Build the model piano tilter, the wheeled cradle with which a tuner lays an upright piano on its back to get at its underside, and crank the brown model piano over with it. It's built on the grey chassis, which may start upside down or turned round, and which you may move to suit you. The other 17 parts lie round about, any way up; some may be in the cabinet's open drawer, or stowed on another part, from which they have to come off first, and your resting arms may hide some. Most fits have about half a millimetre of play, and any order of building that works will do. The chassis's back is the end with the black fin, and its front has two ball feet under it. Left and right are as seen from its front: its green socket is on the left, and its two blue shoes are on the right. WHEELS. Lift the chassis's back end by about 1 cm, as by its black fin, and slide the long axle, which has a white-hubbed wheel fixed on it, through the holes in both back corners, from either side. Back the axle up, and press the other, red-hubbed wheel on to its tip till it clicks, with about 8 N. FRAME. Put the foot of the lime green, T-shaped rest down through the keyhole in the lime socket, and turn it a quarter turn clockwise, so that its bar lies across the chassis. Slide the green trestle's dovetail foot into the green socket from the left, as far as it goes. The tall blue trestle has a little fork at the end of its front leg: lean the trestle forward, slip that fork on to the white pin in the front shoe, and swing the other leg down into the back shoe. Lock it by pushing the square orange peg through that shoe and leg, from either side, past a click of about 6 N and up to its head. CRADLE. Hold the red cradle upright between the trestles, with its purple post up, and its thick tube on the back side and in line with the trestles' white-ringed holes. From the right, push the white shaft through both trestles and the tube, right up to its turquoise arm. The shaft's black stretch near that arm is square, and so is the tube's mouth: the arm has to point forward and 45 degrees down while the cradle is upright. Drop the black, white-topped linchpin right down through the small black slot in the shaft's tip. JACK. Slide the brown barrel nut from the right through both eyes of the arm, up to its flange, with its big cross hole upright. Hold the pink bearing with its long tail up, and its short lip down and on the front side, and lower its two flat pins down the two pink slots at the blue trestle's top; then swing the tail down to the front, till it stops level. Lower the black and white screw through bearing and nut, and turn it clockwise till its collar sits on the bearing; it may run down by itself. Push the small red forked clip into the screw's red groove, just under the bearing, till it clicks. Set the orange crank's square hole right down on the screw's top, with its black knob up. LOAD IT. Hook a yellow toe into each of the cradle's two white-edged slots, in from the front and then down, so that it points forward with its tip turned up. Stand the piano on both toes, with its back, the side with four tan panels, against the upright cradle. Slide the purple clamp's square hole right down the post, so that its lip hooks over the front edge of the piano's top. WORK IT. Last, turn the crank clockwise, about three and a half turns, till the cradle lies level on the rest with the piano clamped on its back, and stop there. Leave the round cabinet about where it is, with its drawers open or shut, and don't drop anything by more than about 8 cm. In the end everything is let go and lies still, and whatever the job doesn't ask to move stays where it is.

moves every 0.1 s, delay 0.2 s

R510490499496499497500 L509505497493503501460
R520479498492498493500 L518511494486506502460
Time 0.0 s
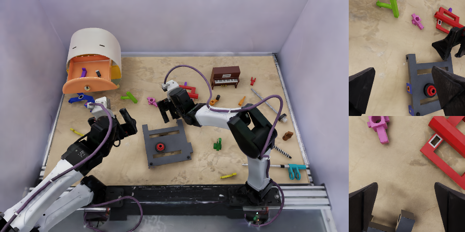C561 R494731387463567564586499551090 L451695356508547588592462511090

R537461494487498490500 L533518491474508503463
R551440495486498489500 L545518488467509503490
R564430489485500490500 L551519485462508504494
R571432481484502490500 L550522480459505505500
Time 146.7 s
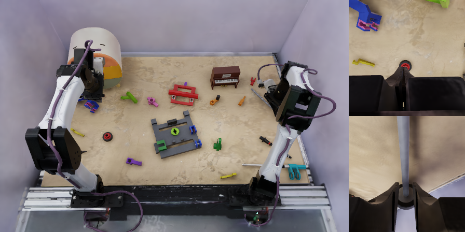C561 R620738384500599488585506552015 L426699384502591543600497503000

R500501500500500500492
R500501500500500500492
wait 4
R500494499
R500487498499500500492
R497473496499498500492
R494459493499495499492
R476451484500481499492
R459444476501467498492
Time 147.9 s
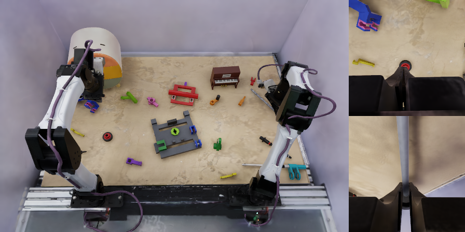C561 R619737383499599487585508551009 L426699384502591543600497503000

R445446469502455498492
R442453472503448498492
R443475485503447498492
R445494498502447498492
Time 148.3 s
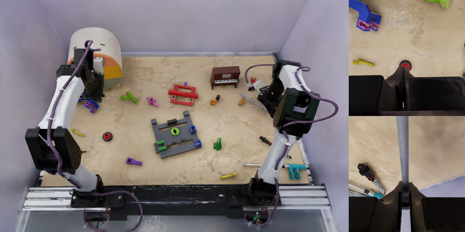C561 R606725374502599485568510573009 L426699384502591543600497503000

R445514517502450498492
R443525530503453498492
R455524535504464499492
R468525533503474499492
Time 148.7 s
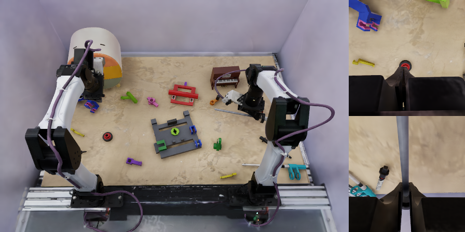C561 R587723371507599488523510597009 L426699384502591543600497503000

R483522526501484498492
R491514523502489498492
R496504520504493498492
R498498517504494499492
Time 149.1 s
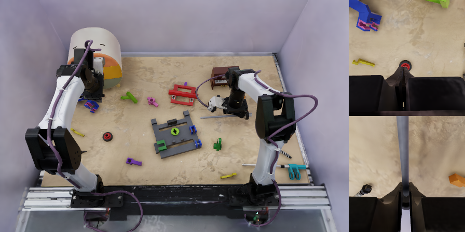C561 R577732377509599491498510600009 L426699384502591543600497503000

R500496513503496499492
R501496511502497499492
R501496510502497498492
R502496510502497498492
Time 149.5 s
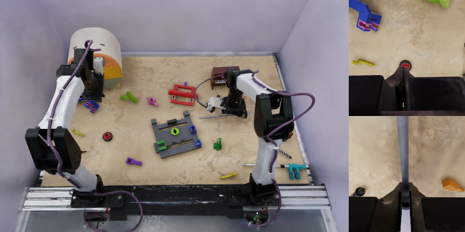C561 R576733380509599493495508600009 L426699384502591543600497503000

R502497507501498498492
R502500504
R501501500
R501501498
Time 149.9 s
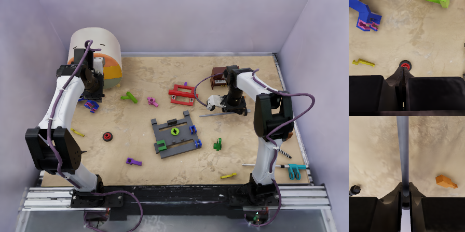C561 R576732382510599495493505600009 L426699384502591543600497503000

R500500498
R500499498
R500499498
hold
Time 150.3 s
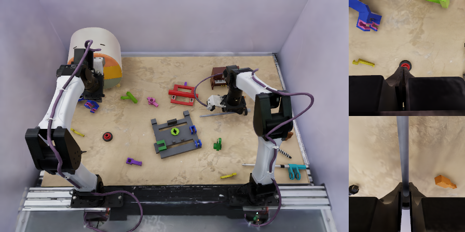C561 R576732383511599495493506600009 L426699384502591543600497503000

hold
hold
hold
R500502500500500502492
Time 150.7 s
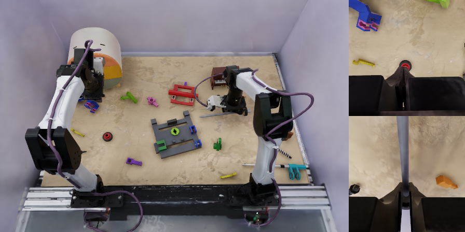C561 R576732382511599494493507599009 L426699384502591543600497503000

R500506500
R500506500500501503492
R501509500500501503492
R501512500500501504492
R500512500500501504492
R499515499500501504492
R500517497499501503492
R501516496499501503492
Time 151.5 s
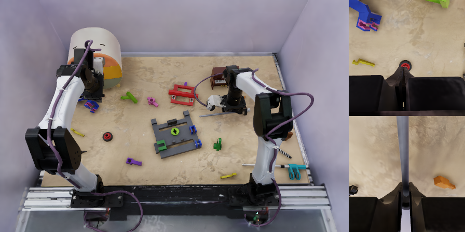C561 R576733383510599495492505600009 L426699384502591543600497503000

R501517496498501503492
R501517497499501503492
R501516497499501503492
R501514496499501503492
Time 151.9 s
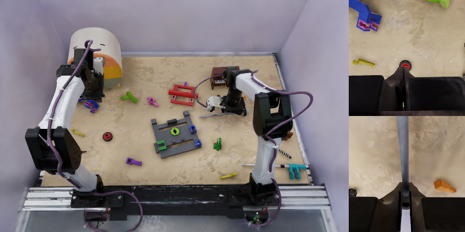C561 R576735383510599495492505600009 L426699384502591543600497503000

R501511496499501503492
R501509497499501503492
R502509496499501503492
R502509496498501502492
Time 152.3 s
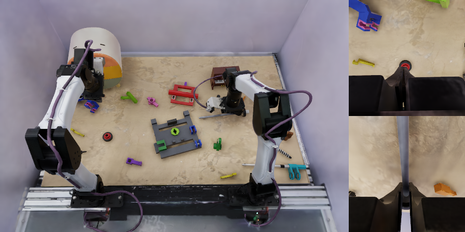C561 R576736383509599496491505600009 L426699384502591542600497503000

R502508496
R502505499
R501503499
R501502499
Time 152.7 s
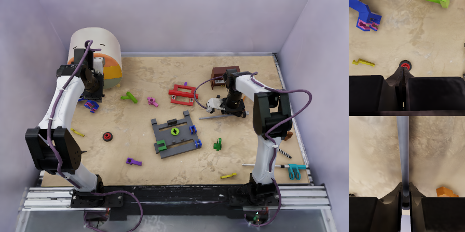C561 R576738382508599494492506599009 L426699384502591542600497503000

R500500500
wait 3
R500499499500500500514
R499498498499500500514
R499498498499500500513
R499498498
R499498498
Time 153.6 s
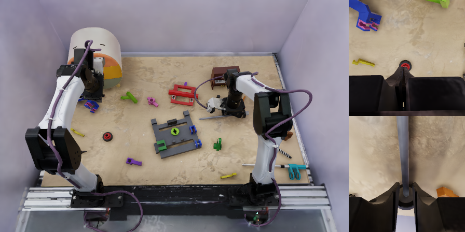C561 R576738382507600494492506600021 L426699384502591542600497503000

R500498499
R500498499
R500498499
R500498500
R500498501
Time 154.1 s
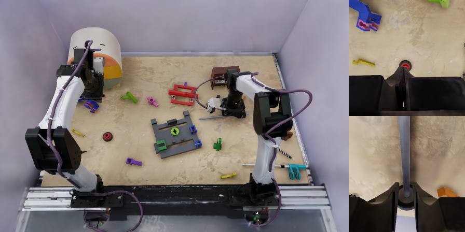C561 R576738382507600493492507599022 L426699384502591542600497503000

R500498502
R500498502
R500498503
R500498502
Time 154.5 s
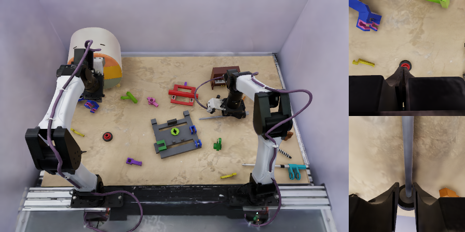C561 R576738381507599493492508599022 L426699384502591542600497503000

R500499502
hold
hold
R499493501
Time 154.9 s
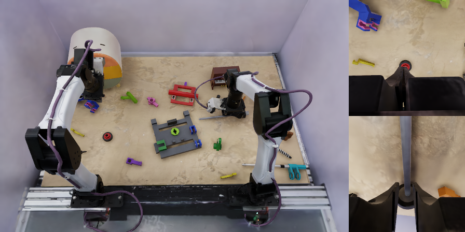C561 R576737382508599493492507599022 L426699384502591542600497503000

R498486501
R498475501
R498466499501502500500
R501458497501511499500
R504452496502521498500
R506455495503534497520
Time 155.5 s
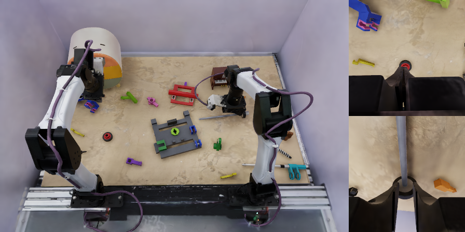C561 R576733383508599493493507599022 L426699384502591542600497503000

R508462493503543497520
R510476490502550497514
R512486489501553497500
R514495490501556497500
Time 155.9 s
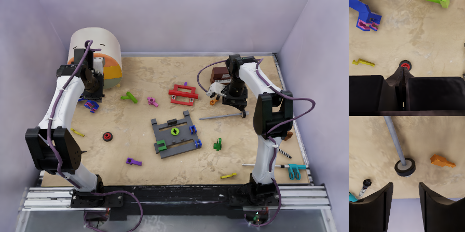C561 R575721385508600496519503598041 L426699384502591542600497503000

R513501491501557497500
R511501493502557496500
R510500496503557496500
R510499498504557496500
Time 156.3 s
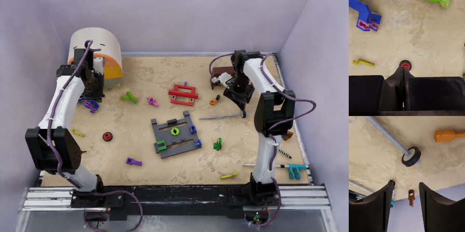C561 R576718383509599493563500577042 L426699384502591542600497503000

R510500498504557497500
R510500498504557497500
R510500499504556496500
R509500501504556496500
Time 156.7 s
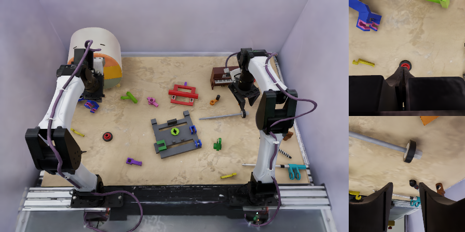C561 R576718383508599492593495536042 L426699384502591542600497503000

R509501502505556496500
R509502502505557496500
R510503502505557496500
R511504502505557495500
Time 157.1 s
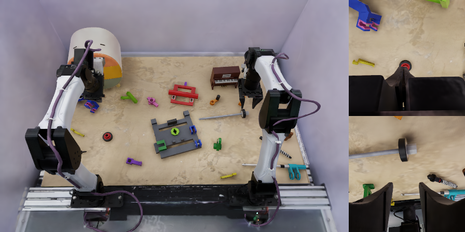C561 R577718385507599491599492487042 L426699384502591542600497503000

R511505501505557495500
R511506501506556495500
R511504503507556495500
R512503504509554494500
